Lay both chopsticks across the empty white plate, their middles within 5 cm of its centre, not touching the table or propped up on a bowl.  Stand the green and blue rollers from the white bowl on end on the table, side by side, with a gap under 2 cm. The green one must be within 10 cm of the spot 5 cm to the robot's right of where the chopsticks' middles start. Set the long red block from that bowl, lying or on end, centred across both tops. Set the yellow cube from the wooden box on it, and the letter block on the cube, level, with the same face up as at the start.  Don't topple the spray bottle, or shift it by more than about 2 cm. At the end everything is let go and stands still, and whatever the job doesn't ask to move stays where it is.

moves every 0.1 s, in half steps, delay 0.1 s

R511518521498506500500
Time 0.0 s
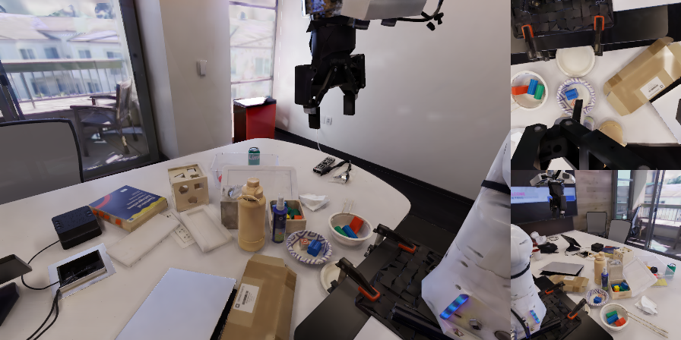C528 R536536359517598493419510443088e628460304

R524534543496512500500
R534550564496516502500
R529542560496514502500
R532546564496514502500
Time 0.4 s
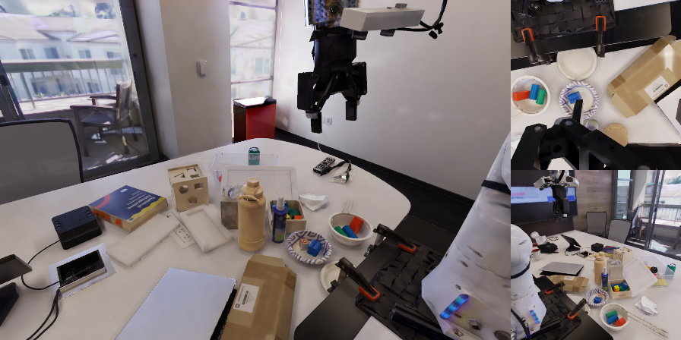C528 R539542364517598489415508448088e627460304

R532546568498514502500
R536552576498516502500
R532542564498512502500
R532544564496512502500
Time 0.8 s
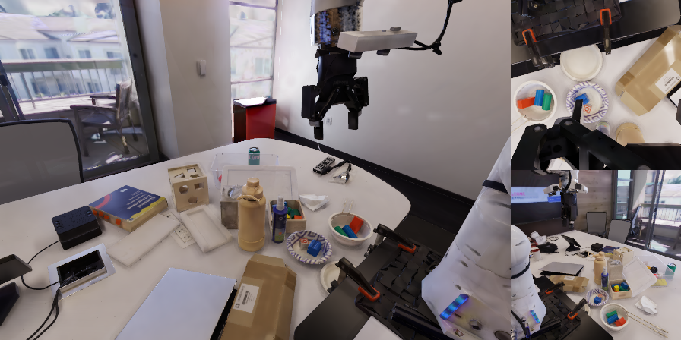C528 R543548371515598486411507454088e625459306

R534546568496514502500
R538552576496516502500
R532542564498512500500
R534546566498512500493
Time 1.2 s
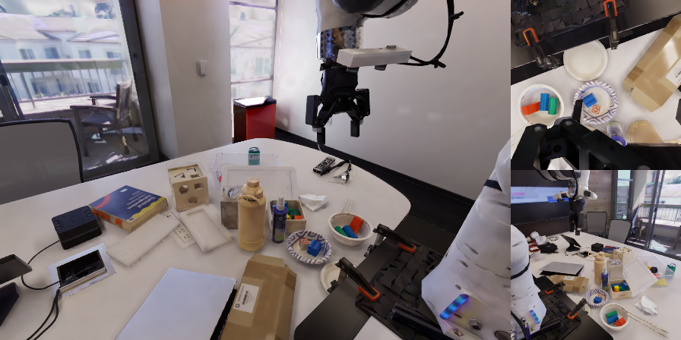C528 R548554379513598482408505462088e622457309

R534548568498514500493
R538554576496516502494
R534544562496512502500
R536546566496512502500
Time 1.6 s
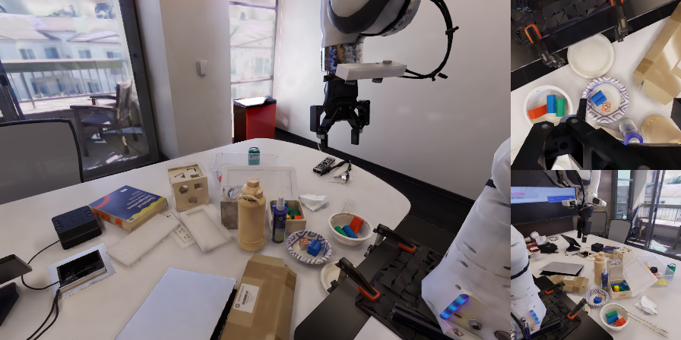C528 R553562389510597478404504471080e617455315

R536548568496512502500
R540554576496516500500
R534544564498512500500
R534546566496512500490
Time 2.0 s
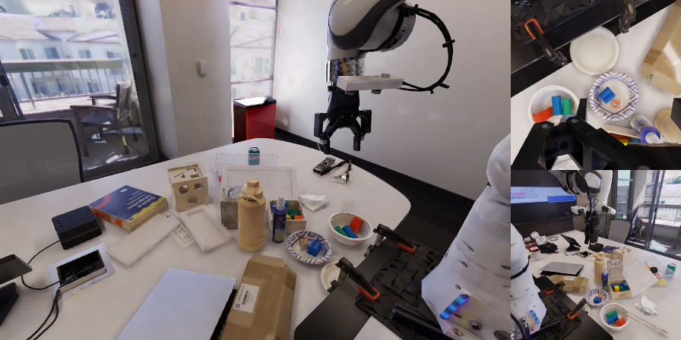C528 R558569397508597475402502479080e613454321

R534546572496512500490
R537548582496514500492
R532538570498512500500
R532542572496512500493
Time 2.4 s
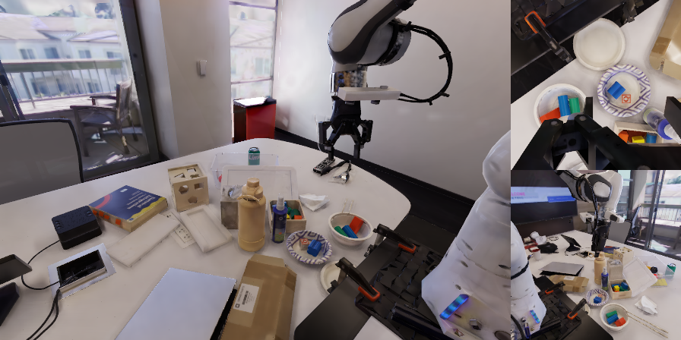C528 R562575403505596473401501486070e610453328

R534546576496514500493
R539550582496516502495
R532542570496512502500
R532546572496512502494
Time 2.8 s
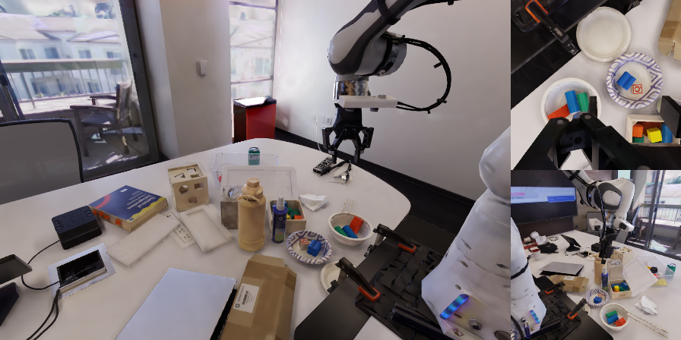C528 R568582411503595470400501494063e606454338

R528548575494514502494
R531552580494516504500
R524544569496512504500
R526548571496514504495
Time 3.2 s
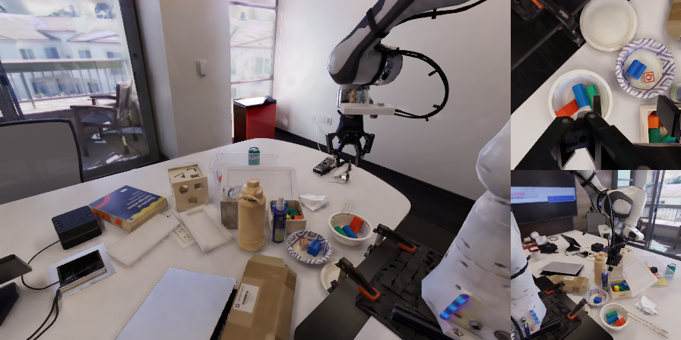C528 R573589419501595468400502501057e603455348

R528550573496514504495
R530556578494516504500
R526546567496512504500
R528550571496512504500
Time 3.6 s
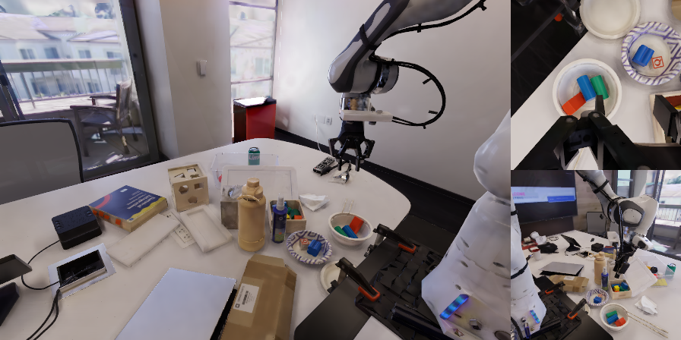C528 R578597428498594465401501510052e600459359

R528554573496512504500
R533558580496514506500
R526548569498512504500
R530552570498512504494
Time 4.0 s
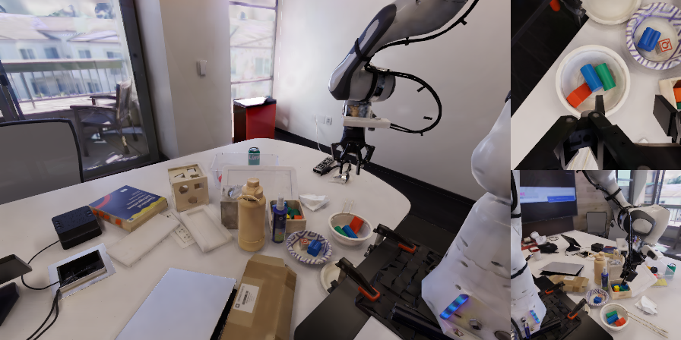C528 R582603435495593464401501516052e598463368

R530556572496512504494
R532560578496514506500
R528550567498510504500
R530554566498510504500
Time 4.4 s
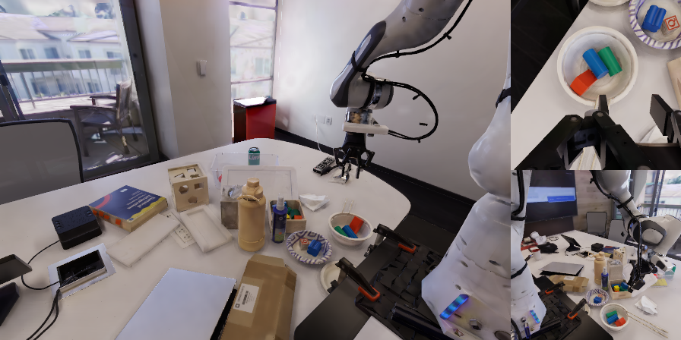C528 R587611443492592463403501523046e597469377

R530556568496510504500
R532562574496512504500
R528550565498508504500
R530554564496508506500
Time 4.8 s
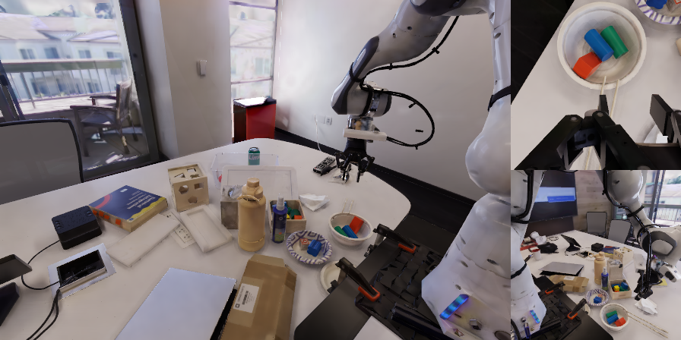C528 R592620451490592462404501529046e597478387

R530556564496510506500
R532560570494510506500
R527548557494508506500
R527552559494508506500
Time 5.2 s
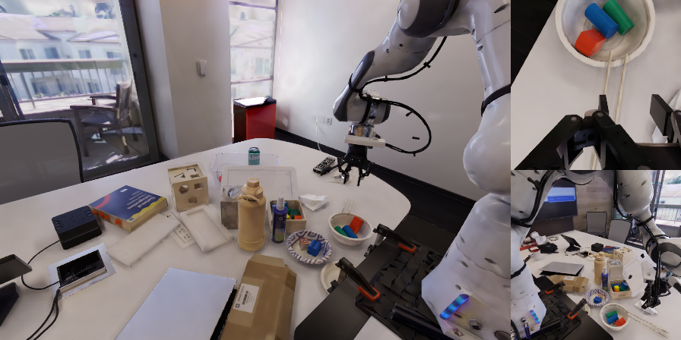C528 R597628458488592462406501533046e598485394

R525556561494510506500
R526558563494510506500
R521550555494510506500
R515550545494510506500
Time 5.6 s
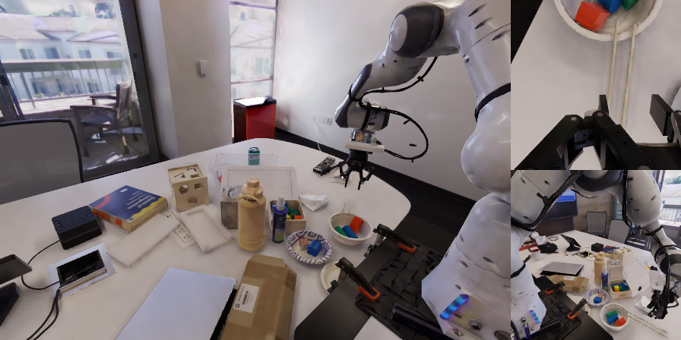C528 R602636464486591462407501537046e600495401

R508544536494510506500
R502538528494508506500
R499532524496508506500
R497524520496508506500
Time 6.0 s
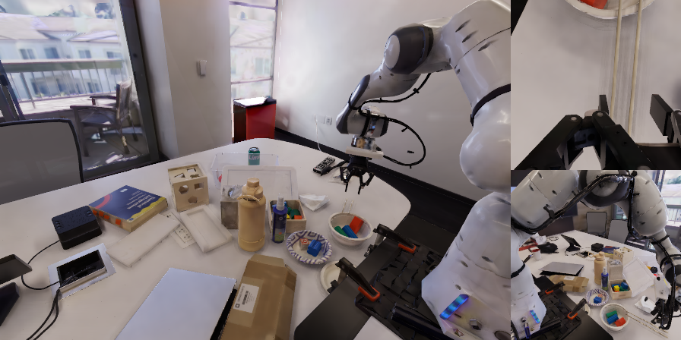C528 R604645468484591461409501540046e602504405

R497518518496508506500
R497514518496508504500
R495512516496508504500
R495512516496508504500
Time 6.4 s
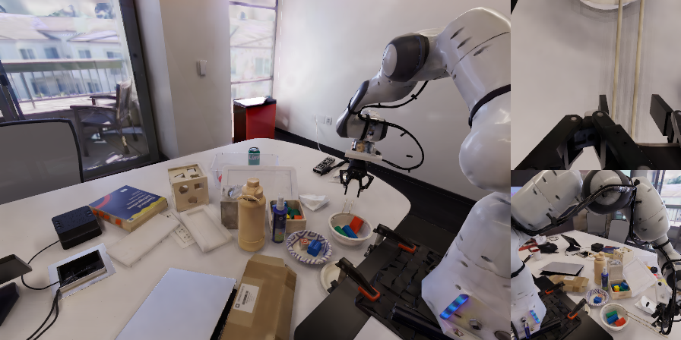C528 R605648469483590461409501542046e602508407

R495510514496508504500
R495504514496508504500
R495498512496506504500
R495494510496506504500
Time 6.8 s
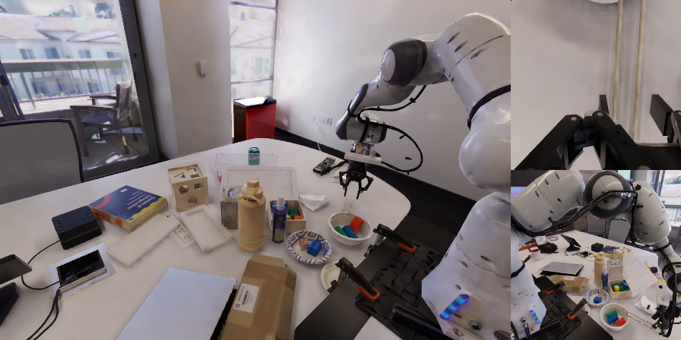C528 R605650469483590460409501542046e603510407

R493492510496506504500
R492492508496506504500
R494494508498506504500
R498496506
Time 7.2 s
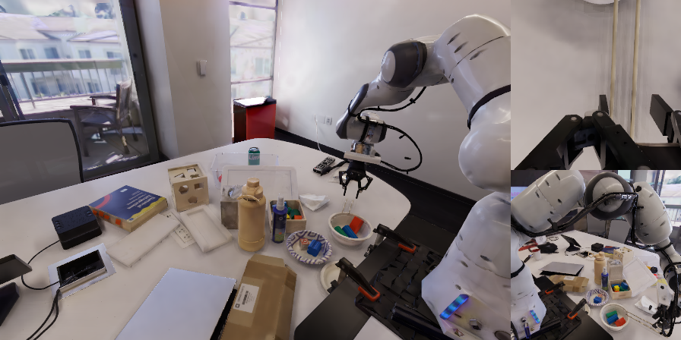C528 R604649471481589460410501544046e603511408

hold
hold
hold
hold
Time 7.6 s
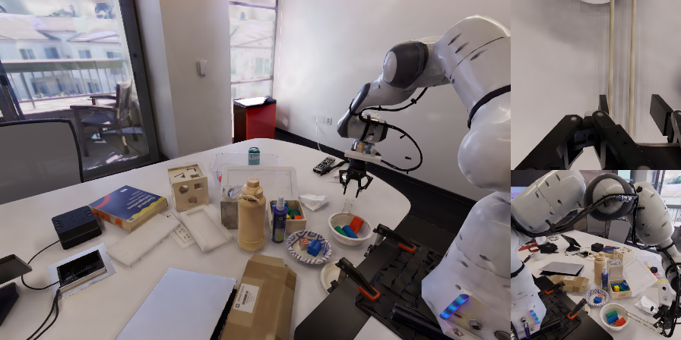C528 R604649471479589460411500545046e604511408

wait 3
R498514492
R495526486
R495532482
R495534482
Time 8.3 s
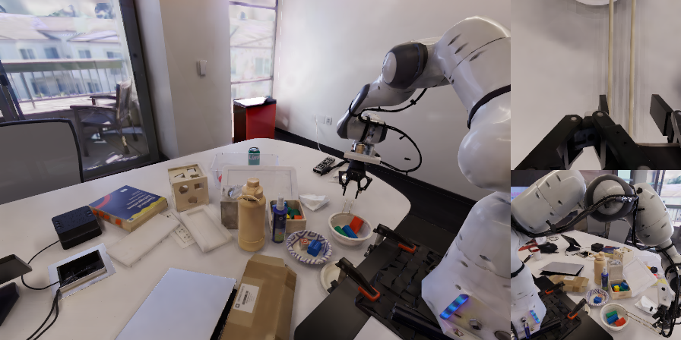C528 R604651469479589459411500545046e604512408

R497532486504498498500
R497528490504498498500
R500522494506498498500
R500520494506498498500
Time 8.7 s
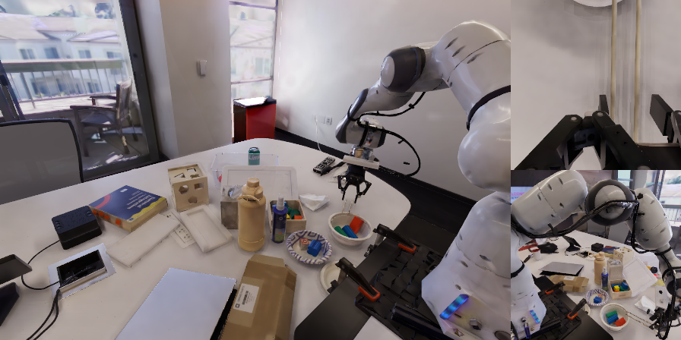C528 R603655468479588458411500545046e604514409

R500520494506498498500
R500518494506498498500
R500518494506498498500
R500516494506498498500
